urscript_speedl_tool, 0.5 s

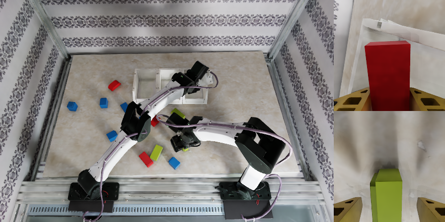R 64 938 366, -8 98 17, 91 0 42, 53. L 120 875 672, 19 71 67, 26 62 -74, 31. Camera 960, -1 87 49, 100 1 0

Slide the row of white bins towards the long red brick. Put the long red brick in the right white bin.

speedl(in_tool([0.001, 0.000, -0.001, 0.01, 0.00, 0.00]), a=5) # right
rq_move(105) # right
speedl(in_tool([-0.005, 0.016, 0.025, -0.01, 0.00, 0.00]), a=5) # left
rq_move(255) # left
